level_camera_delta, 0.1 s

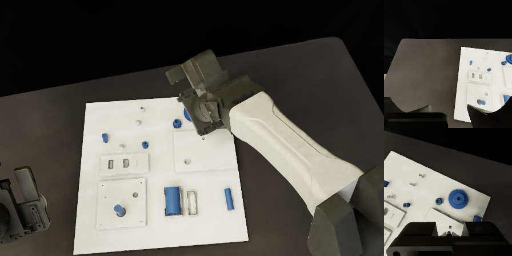R 22 670 337, -26 87 42, 86 0 52, 10. L -292 544 121, -19 70 69, 97 2 25, 74. Camera 754, 0 89 45, 100 1 0

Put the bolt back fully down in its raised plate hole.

R503514502501501499490 L500500500500500500500
